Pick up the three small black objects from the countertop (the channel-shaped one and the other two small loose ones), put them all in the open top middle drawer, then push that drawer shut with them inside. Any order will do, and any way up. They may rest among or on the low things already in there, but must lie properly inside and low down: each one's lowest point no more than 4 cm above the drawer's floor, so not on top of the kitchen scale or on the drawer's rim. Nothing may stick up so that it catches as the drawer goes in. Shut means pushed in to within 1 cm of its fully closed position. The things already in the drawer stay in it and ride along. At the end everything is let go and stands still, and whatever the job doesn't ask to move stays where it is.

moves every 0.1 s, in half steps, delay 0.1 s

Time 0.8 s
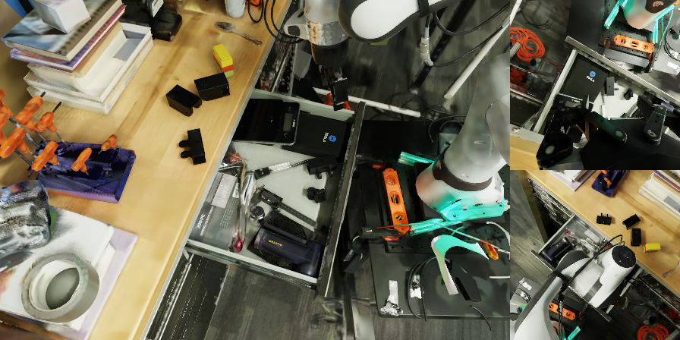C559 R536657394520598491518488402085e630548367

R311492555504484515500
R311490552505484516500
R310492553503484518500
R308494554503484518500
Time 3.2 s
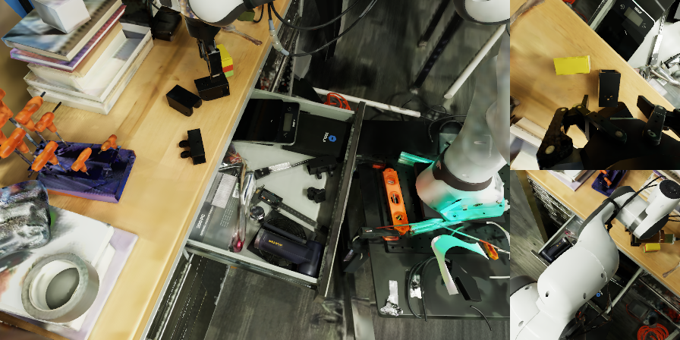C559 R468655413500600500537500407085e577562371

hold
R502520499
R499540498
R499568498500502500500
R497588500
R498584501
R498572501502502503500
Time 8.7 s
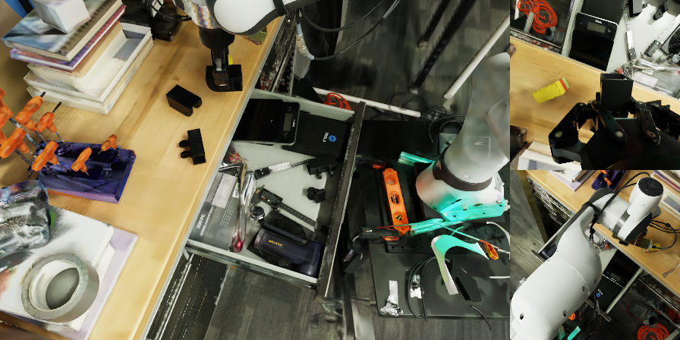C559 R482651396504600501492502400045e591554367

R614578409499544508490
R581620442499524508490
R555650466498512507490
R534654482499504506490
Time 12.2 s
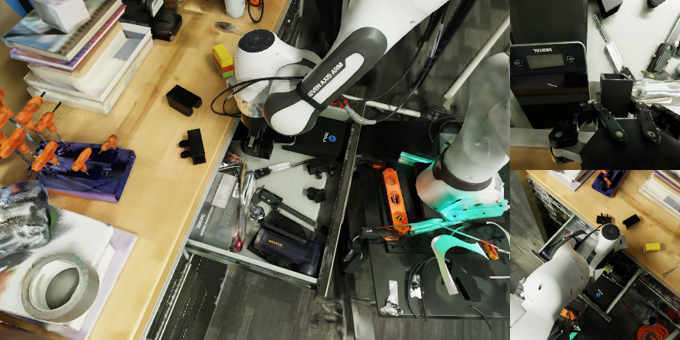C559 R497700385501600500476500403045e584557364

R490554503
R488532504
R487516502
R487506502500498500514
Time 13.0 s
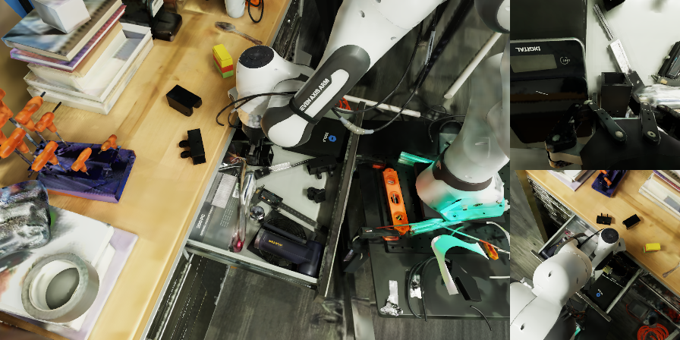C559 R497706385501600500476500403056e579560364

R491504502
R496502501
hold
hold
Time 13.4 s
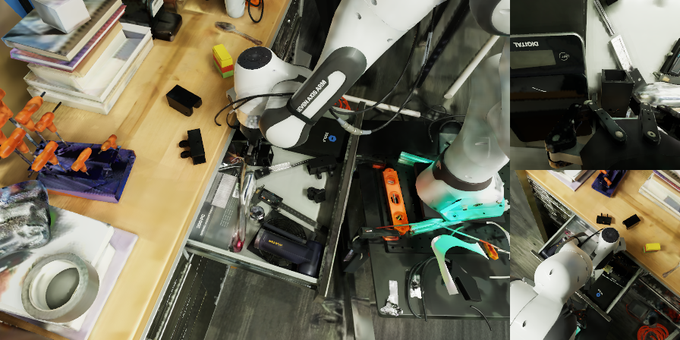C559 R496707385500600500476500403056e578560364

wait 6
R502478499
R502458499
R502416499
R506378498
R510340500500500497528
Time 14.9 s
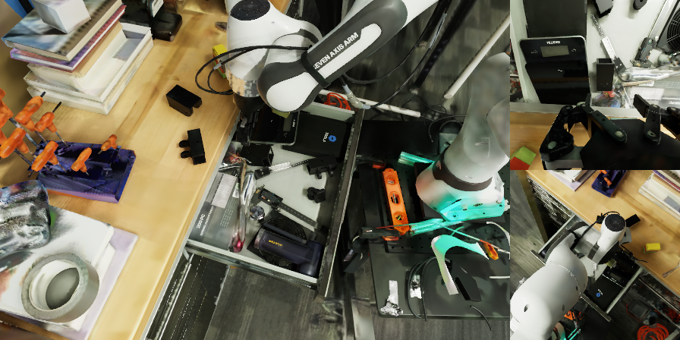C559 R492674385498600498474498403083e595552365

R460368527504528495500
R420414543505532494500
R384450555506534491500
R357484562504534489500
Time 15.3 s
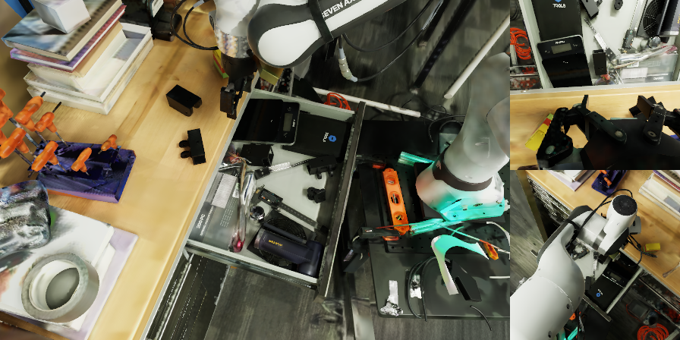C559 R483654388496600498460497408085e596552366

R338508567504534489500
R344520562503530490500
R357522560503526490500
R388514547503518490500
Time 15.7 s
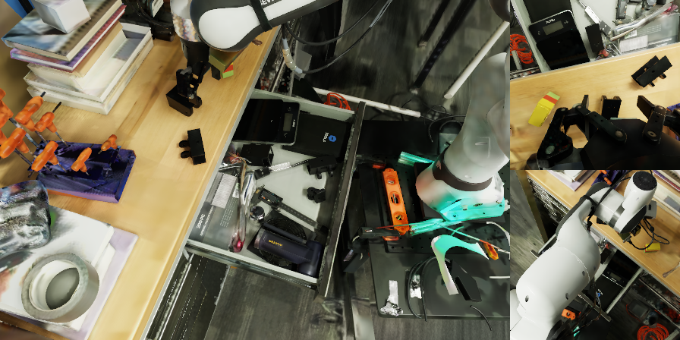C559 R462655396497600499447498415085e579560366

R413506540501514492500
R446498528502508493500
R472496519501506494500
R488494511501504494500
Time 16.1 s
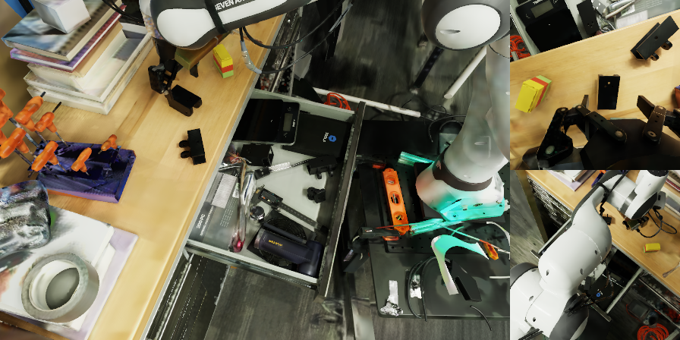C559 R451656400498600500444499417085e568568367

R499494508501504494500
R503494508501504494500
R506496508501504494500
R503498508
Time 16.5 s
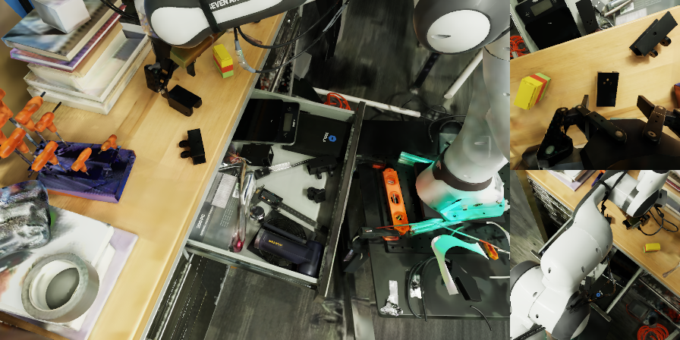C559 R451656400499600500443499418085e566570368

R502500506
R501502504
hold
hold
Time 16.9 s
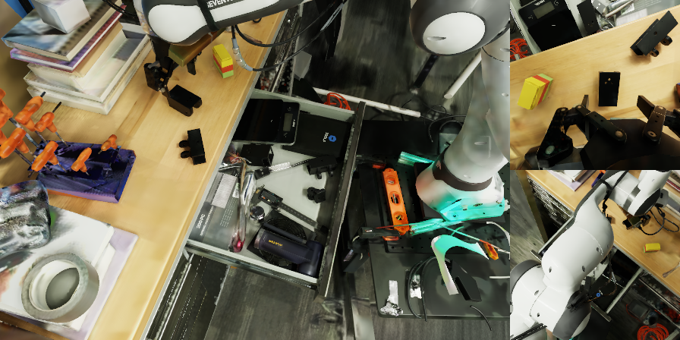C559 R451656400501600500442500418085e566571368

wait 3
R503518500
R503540500
R503566500
R500586500
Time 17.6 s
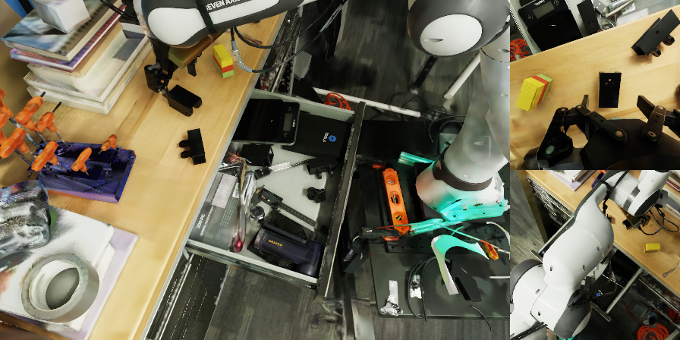C559 R451659401502600500442501418085e564572368

R500582500
R499570496
R498542494
R498518491498500507500
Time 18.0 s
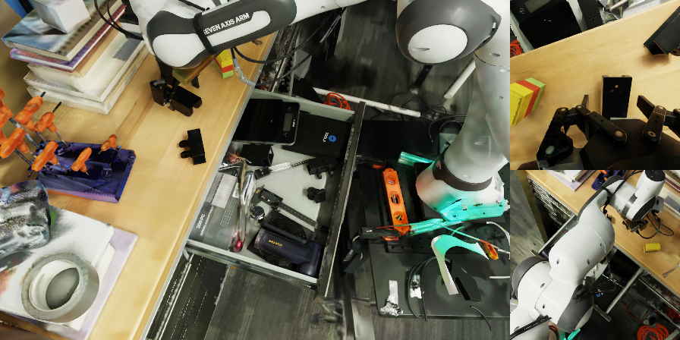C559 R451670402503600501442503418085e562574368

R500506490498500507500
R500500490496500505500
R502502489496500505460
R502502489496500505460
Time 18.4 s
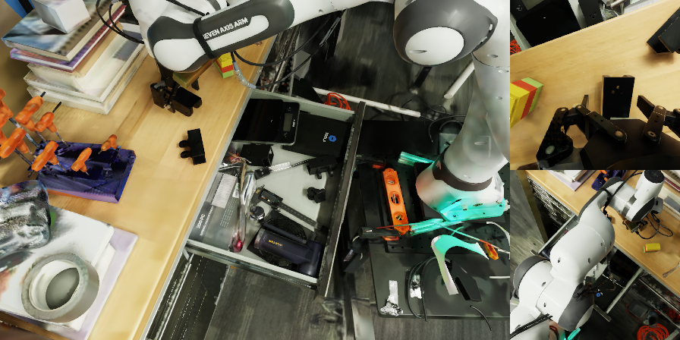C559 R451670402503600501442502419083e562575368

R504502489498500504460
R507500492497500502460
R508496494498500501460
R506494498498500501460
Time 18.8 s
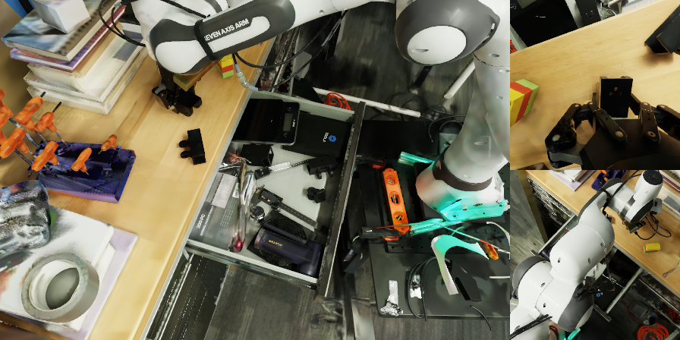C559 R451671401501600500442501419048e562574368

R504494499498500501460
R503498500500500500460
R498500501500498500460
R498502501500498500460
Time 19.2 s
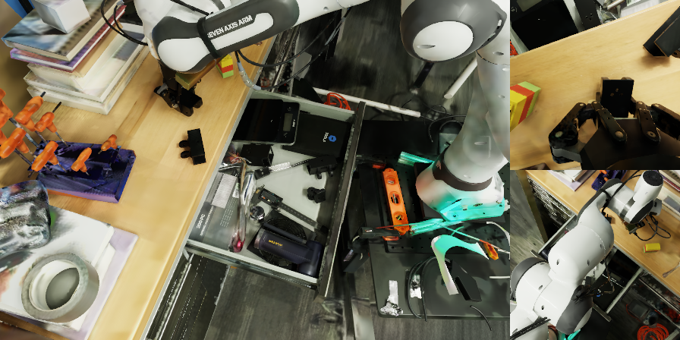C559 R452670400501600500442500419045e563573368

R497502502
R497502502
R497502502
R497502502
R497502502
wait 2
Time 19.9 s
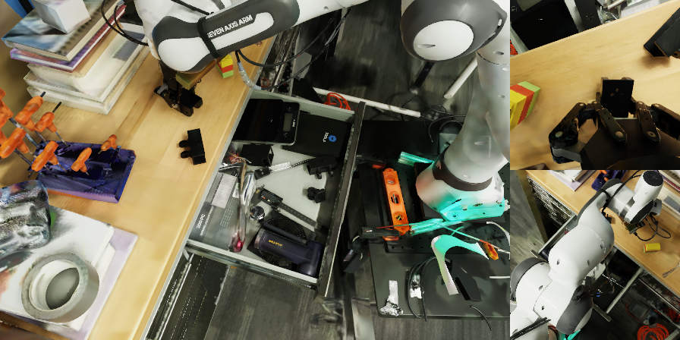C559 R452670400501600500442500418045e563573368

hold
hold
hold
hold
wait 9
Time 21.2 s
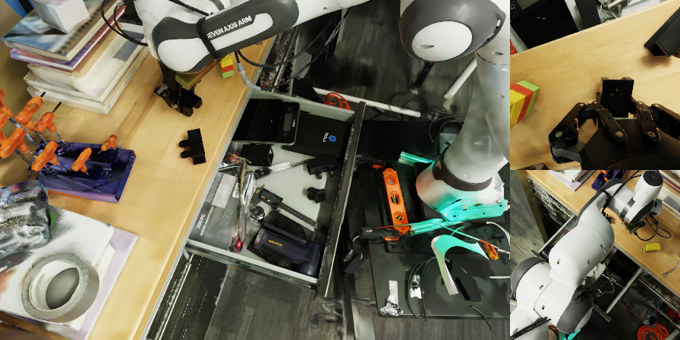C559 R451671400500600500442500418045e563573368

hold
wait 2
R503478500
R503458500
R514424495
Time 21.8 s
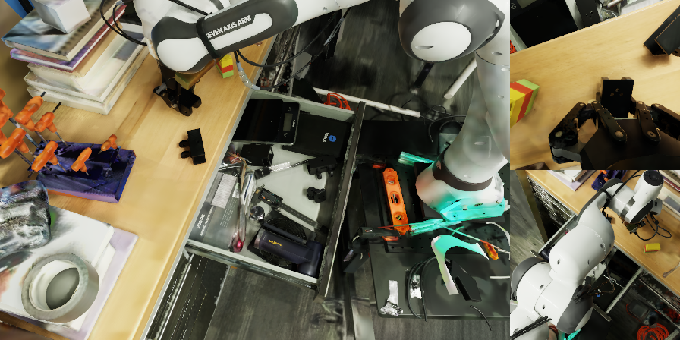C559 R450669401500600500442500418045e563573368

R526398488
R564404469500498497490
R600422453502494496490
R641454432502488496490
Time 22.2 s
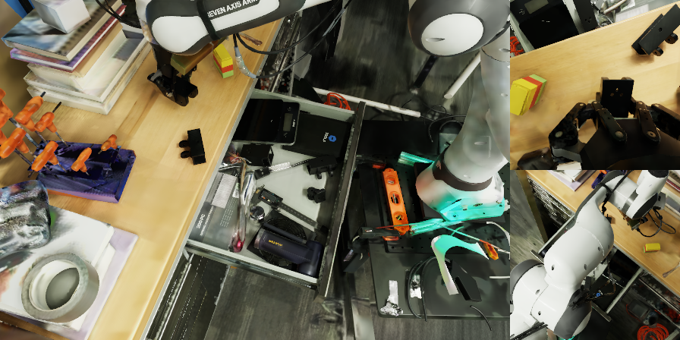C559 R452657399498600499444498417045e569568367

R675480414502484496490
R694494405502480496490
R704498402502478499490
R705510403501476502490
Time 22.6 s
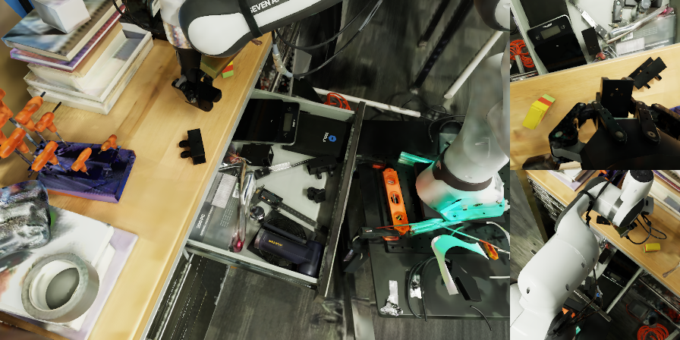C559 R471654387502600499451500413044e585557365

R704520405502474503490
R692556413502472503490
R677586420501472504490
R655618434501474504490
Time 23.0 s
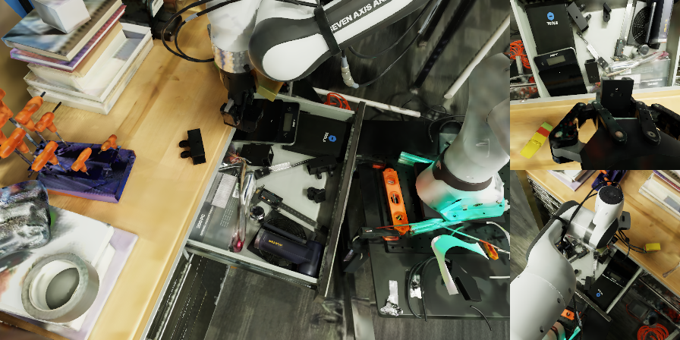C559 R495659374502600499462500407044e603550364

R637636442501474504490
R615632454502478503490
R599620458502482503490
R578590467501486502490
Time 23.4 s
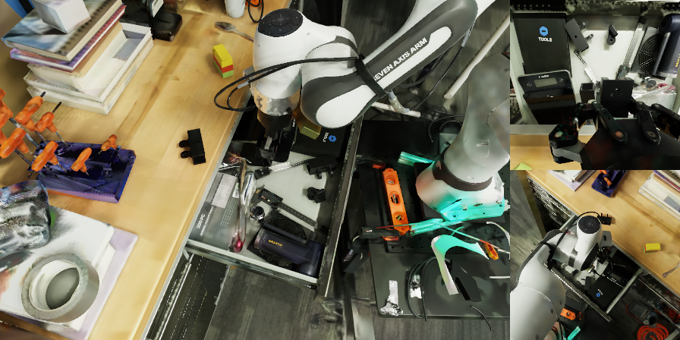C559 R510679366501600499472500404044e609548364

R559568476501488502490
R541540484501492502490
R527522490501494502490
R520510493
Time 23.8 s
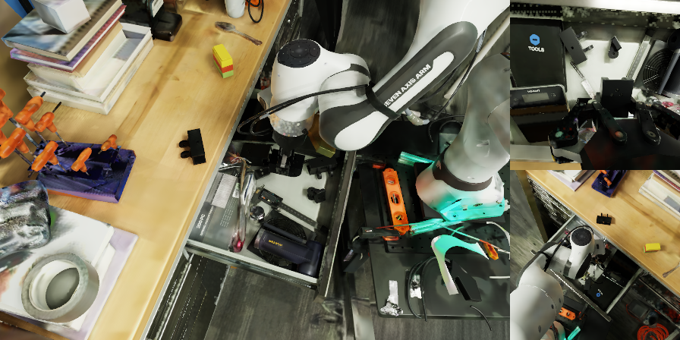C559 R516687364501600499475500403044e608548363

R518506494
R518506494
R518506494
R516504495
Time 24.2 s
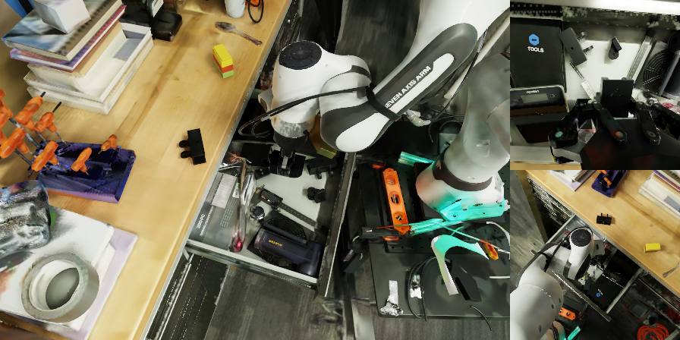C559 R516688364501600500476500403044e608548363

R513500498
R510496500
R504494502
R501494502
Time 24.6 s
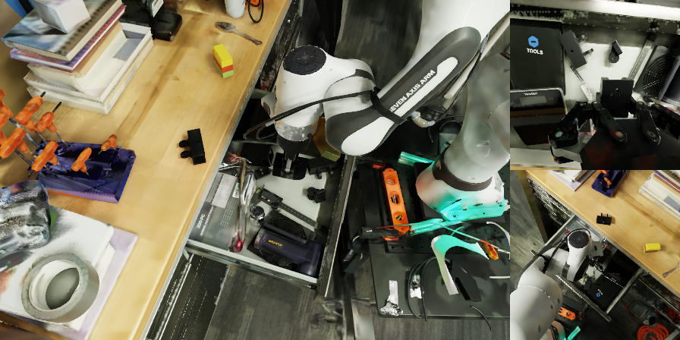C559 R518688363501600500477500403044e608548363

R500496500
hold
hold
hold
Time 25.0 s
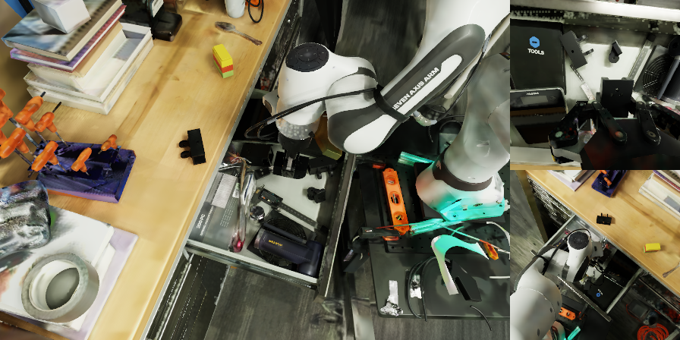C559 R518688363500600500477500403044e608548364

hold
R498520501
R498540501
R496564501
R494584499
R492592499
R490594497
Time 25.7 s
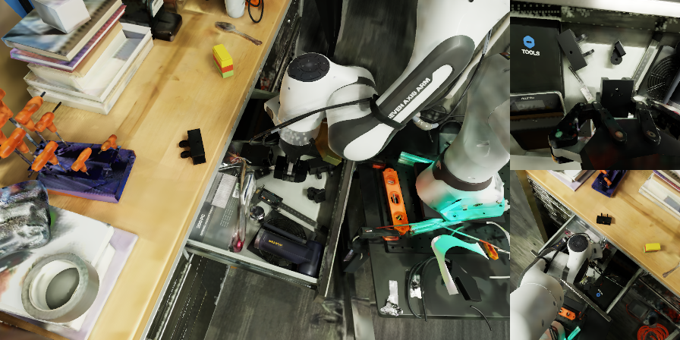C559 R519696363500600501477501403044e603549363

R489582498
R489568498
R488544497
R485526496
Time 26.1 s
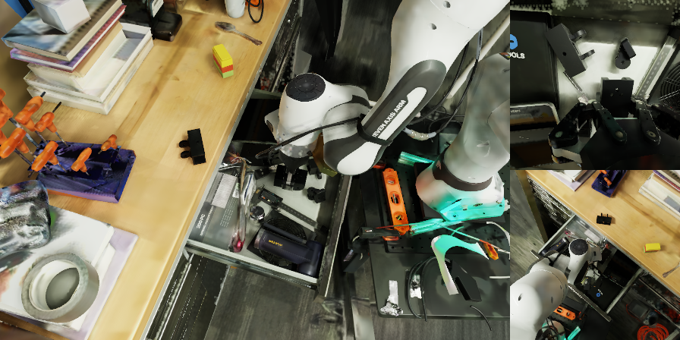C559 R519705364501600501476501403044e594552361

R484514495497498500514
R482508493497498500511
R484508495497500500511
R485508494497500500507
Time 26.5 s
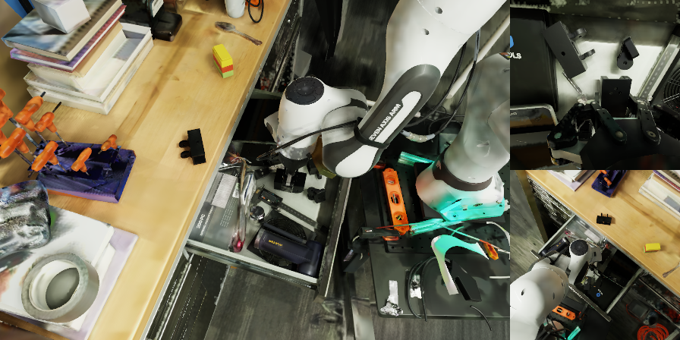C559 R519706364500600501476501403055e592553361

R489510496
R493510498
R497508500
R498504501
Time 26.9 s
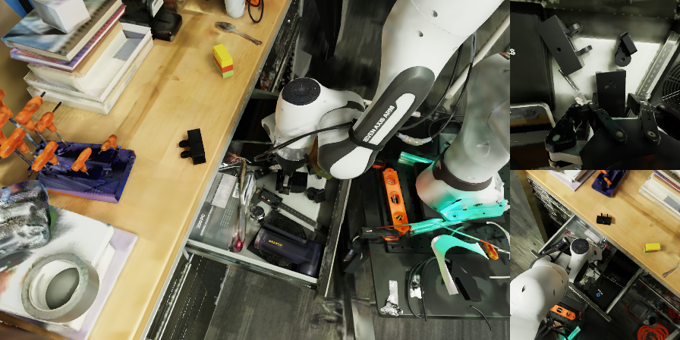C559 R517707363501600500476500403056e591553360

hold
hold
hold
hold
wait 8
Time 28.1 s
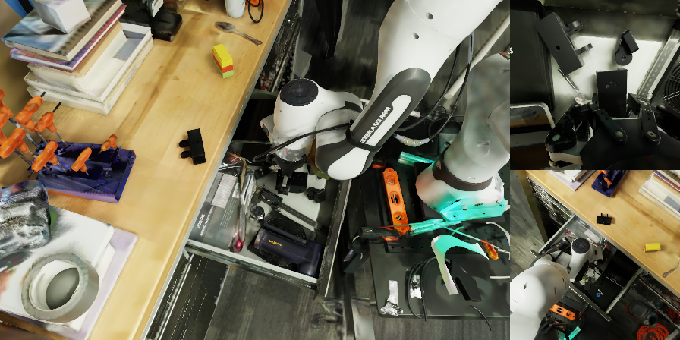C559 R517707363500600500476500403056e590554360

hold
hold
hold
hold
R504500499
R504500499
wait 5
R500478500
R500454500
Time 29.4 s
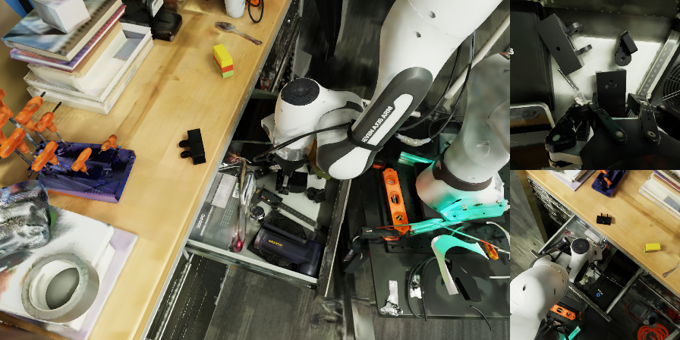C559 R517707363500600500476500403056e592553361

R490408503
R481368504500504500500
R450340510502526499528
R425328516502546499528
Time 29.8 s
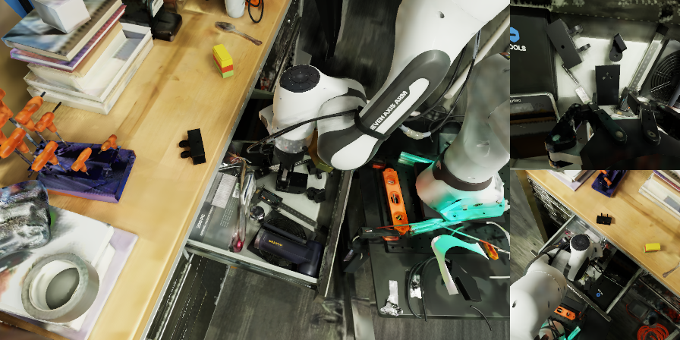C559 R514693362500600499474499403058e601550362

R401332522503566498527
R388344524505578496518
R370368527505590494510
R355388526505598494500
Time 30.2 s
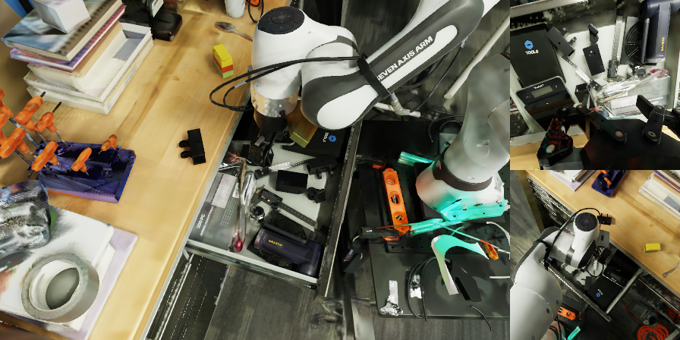C559 R500666364498600497442496419085e608548363

R330426527504598492500
R312458526504596492500
R311496522503582490500
R316520518502570489500
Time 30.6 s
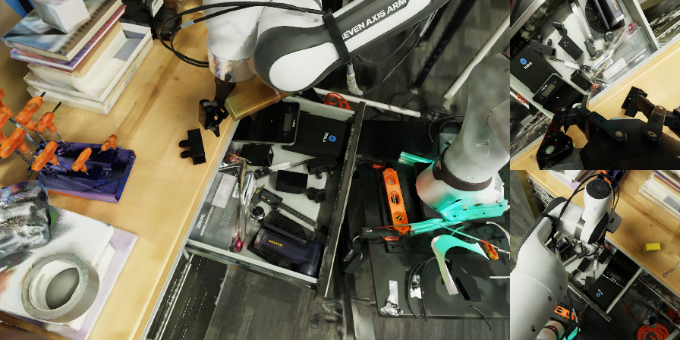C559 R479651368496600499411496454085e597552362

R347530512502550489500
R376528511501536492500
R416522505501522492500
R448514501501514494500
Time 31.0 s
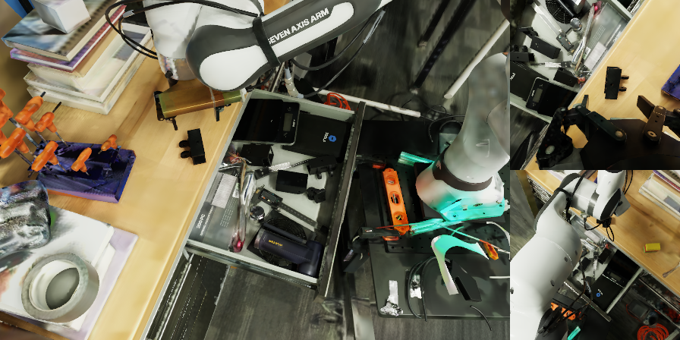C559 R462654370498600500404498472085e581558361

R469510498501510494500
R480508497501508494500
R486508498501506494500
R488512497499506496500
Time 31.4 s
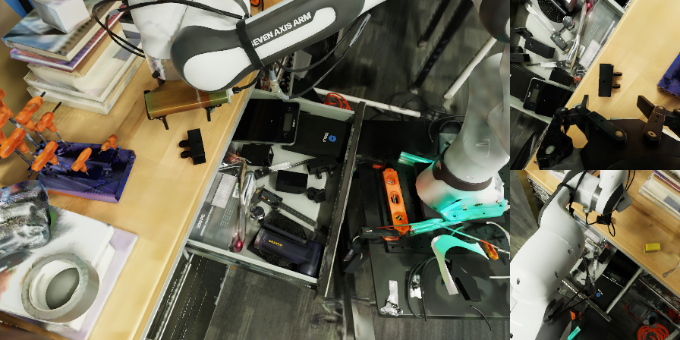C559 R460654370499600500403499474085e577561361

R486512498
R489510498
R493506498
R498500497
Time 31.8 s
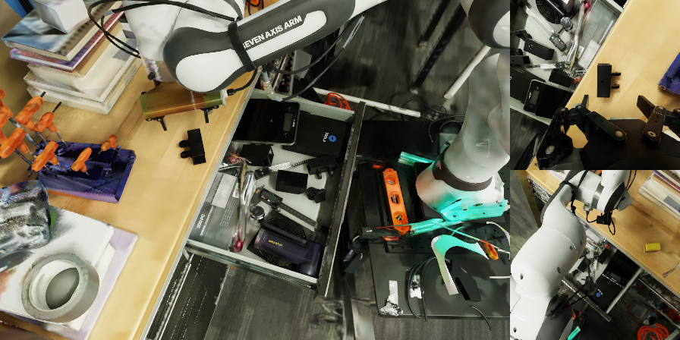C559 R458656371500600499403500476085e575562360

R500496497
R503494498
R504496499
R504498499
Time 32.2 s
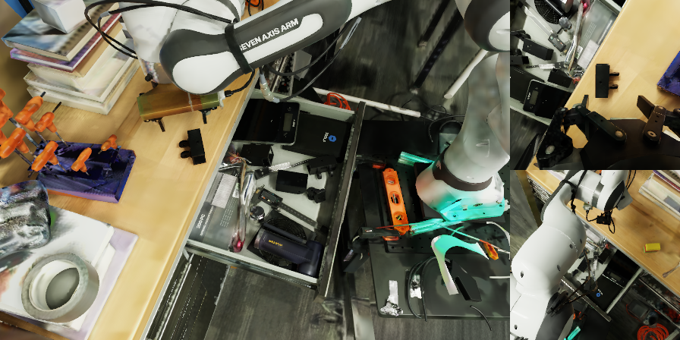C559 R457656370500600500403500476085e574563360

R506498501
R506498501
R504498499
R506498498
R506498498
R506522498
R506548498
R506578498
R499602498
R493600500
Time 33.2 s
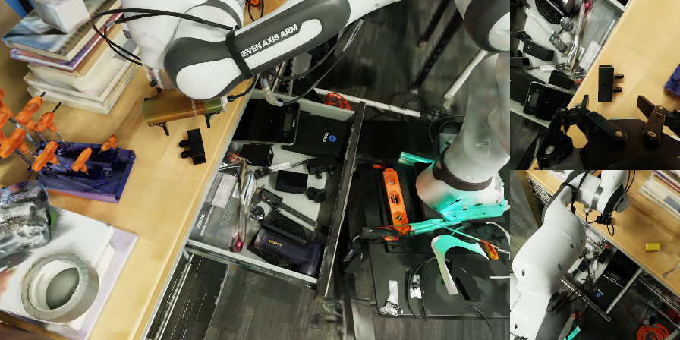C559 R459662370502600499403502477085e573564360

R490588500
R489558498
R489530498
R489514498
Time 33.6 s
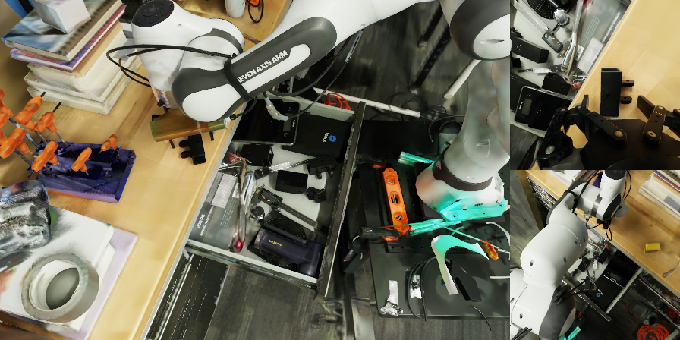C559 R460672370503600500403502477085e571565360

R489508498
R489508498501496504460
R489508498501496504460
R492508499500496503460
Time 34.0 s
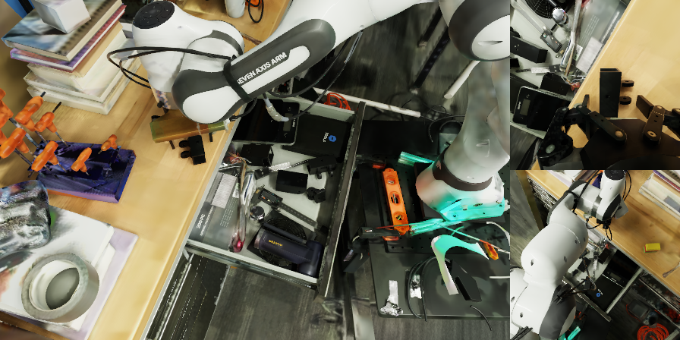C559 R459672370501600500403501477073e571566359

R494508499500496503460
R497506500500498500460
R498506501500498500460
R500506500500498500460
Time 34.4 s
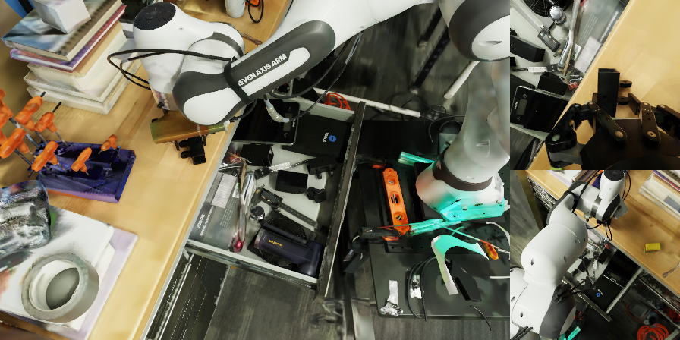C559 R458673370500600500403500476056e570566359

R500506500500500500460
R500506500
R500506500
R500506500
R500506500
R500504500
R500504500
R500504500
R500504500
R500504500
R500504500
R500504500
R500504500
R500504500
R500504500
R500504500
R500504500
R500504500
R503482500
R506460498
R532438486500494500490
R560418473500488500490
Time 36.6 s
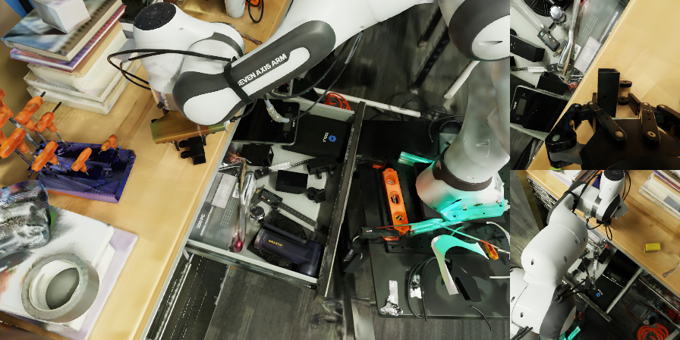C559 R458672369500600500403500475056e572564359

R611422454502474499490
R657434440503462498490
R690458430503448498490
R702478426503438500490
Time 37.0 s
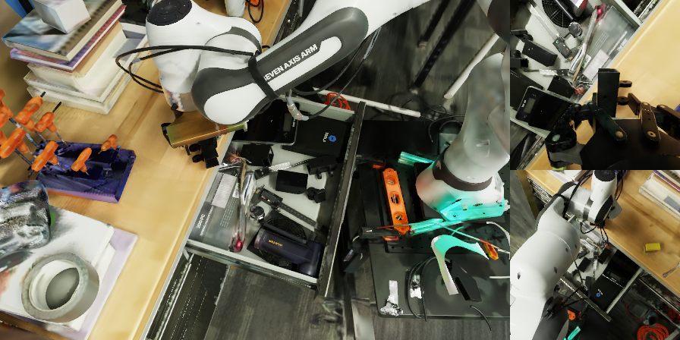C559 R472666360501600498408500460056e583558359

R700510433504432502490
R692538439502428503490
R678566447502430503490
R663584450502434503490
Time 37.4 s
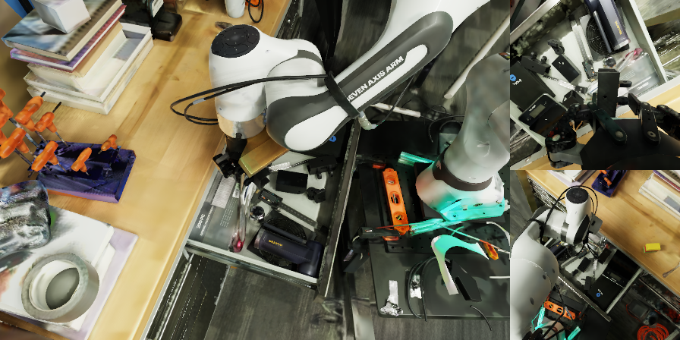C559 R498673348502600498428501431056e599550359

R642582459504444505490
R622574463504454505490
R592550473502466506490
R567530480501476504490
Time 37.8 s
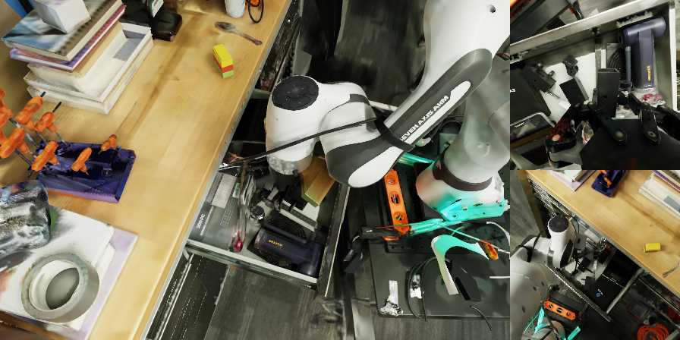C559 R517689340502600499447501415056e605549359

R537506492501486504490
R516488498501492504490
R504478502501494504490
R500476503502496503490
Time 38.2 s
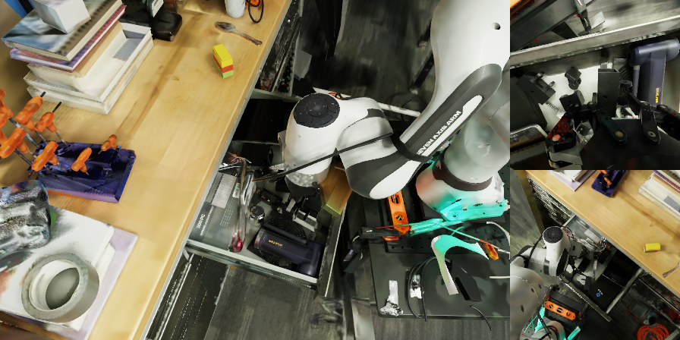C559 R522693339502600499451500413056e606549359

R500476503
R500478503
R501480502
R504486502
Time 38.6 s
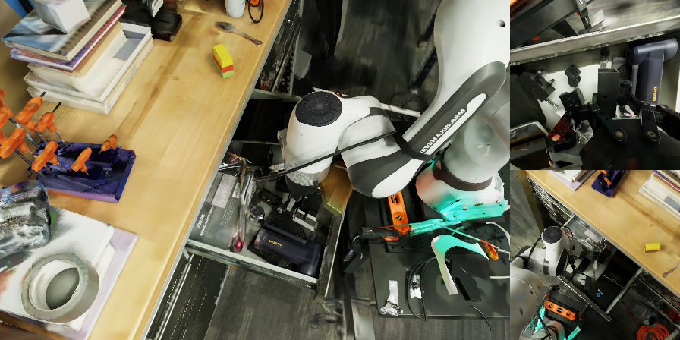C559 R521691339500600500452500412056e607548359

R505492504
R505498504
hold
hold
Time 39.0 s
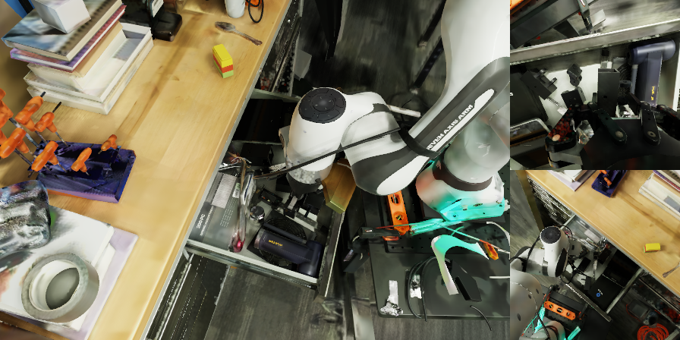C559 R522689339500600500453500412056e609548360

hold
hold
hold
hold
